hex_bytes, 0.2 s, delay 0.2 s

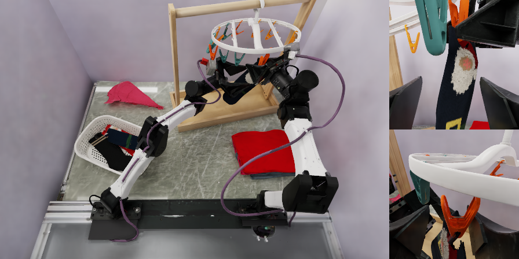R 224 509 593, -58 -21 79, 81 1 59, 52. L 205 578 598, 80 -60 -1, 1 4 -100, 83. Camera 957, 2 85 52, 100 -2 0

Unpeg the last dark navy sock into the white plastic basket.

80080080080080080063E7FB8057FD80A8018017F2
